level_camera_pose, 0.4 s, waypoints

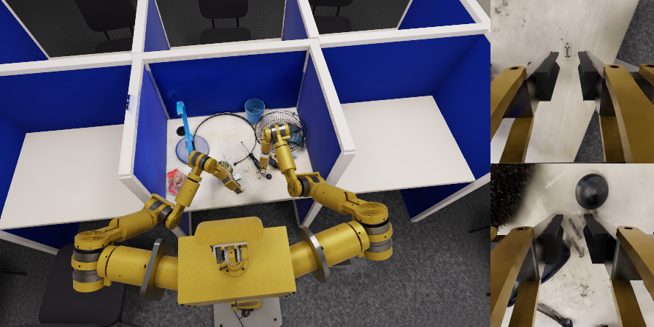R 75 1430 694, 0 100 0, -25 0 -97, 22. L -58 1382 576, 27 95 13, 47 -1 -88, 21. Camera 1444, -2 89 46, 100 2 0
R519857423500600500475500403022 L485846394527595513547499412021

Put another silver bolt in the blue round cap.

R519857424501600500517500401012 L490855397528595513545500410022
